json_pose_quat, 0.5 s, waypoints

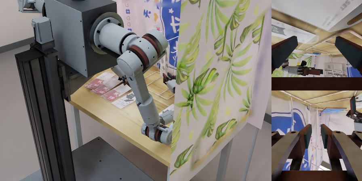R 535 -6 110, 41 90 -11, -91 41 -1, 21. L 427 125 16, 35 -66 -66, 84 54 -9, 78. Camera -716 -1126 1104, 56 62 -55, 74 -67 0
{"right": {"position": [0.535, -0.006, 0.110], "rotation": [0.562, -0.405, 0.625, 0.359], "gripper": 0.021}, "left": {"position": [0.427, 0.125, 0.016], "rotation": [0.340, 0.421, 0.808, -0.232], "gripper": 0.078}}

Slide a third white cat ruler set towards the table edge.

{"right": {"position": [0.514, 0.006, 0.134], "rotation": [0.536, -0.501, 0.600, 0.319], "gripper": 0.022}}
